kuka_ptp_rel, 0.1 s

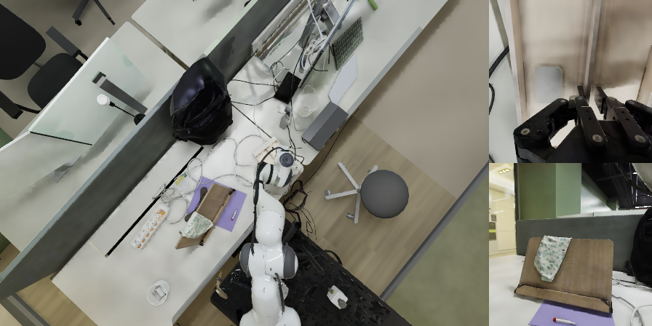R joints -42 58 -19 -82 23 138 -60, 381 -610 27, -1 -4 -100, 18 98 -4, 22. Camera 484 -412 1295, 4 -5 -100, -77 -64 0

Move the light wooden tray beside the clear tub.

PTP_REL {A1 -0.05, A2 -0.03, A3 0.08, A4 -0.07, A5 -0.08, A6 0.13, A7 0.04}
GRIP(22.4)
